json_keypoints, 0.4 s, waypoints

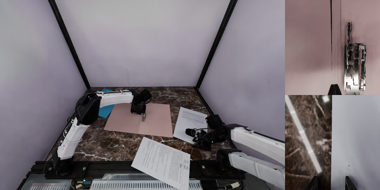R 134 -318 15, 16 42 -89, 91 -42 -3, 37. L 353 32 52, 33 -3 -94, -12 -99 -1, 0. Camera -165 3 675, 76 0 -65, 0 -100 -1
{"right": {"points": [115.0, -367.7, 122.4, 108.5, -305.8, 15.9, 160.0, -329.7, 14.0]}, "left": {"points": [314.0, 36.1, 165.2, 351.9, 22.1, 51.8, 354.3, 42.0, 51.9]}}

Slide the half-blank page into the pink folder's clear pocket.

{"right": {"points": [116.1, -367.4, 121.6, 110.5, -304.7, 15.6, 161.6, -328.2, 13.9]}, "left": {"points": [313.9, 36.1, 165.2, 351.7, 22.2, 51.7, 354.1, 42.1, 51.8]}}
